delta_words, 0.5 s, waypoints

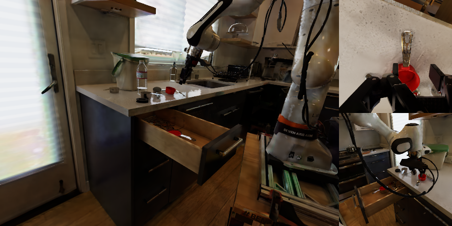R 92 144 1040, -27 96 11, -40 -1 -91, 46. Camera 231, 2 32 95, 100 -7 0

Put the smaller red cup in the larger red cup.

R left 15 down 58 away 11 tipaway 1 ccw 1 open 1
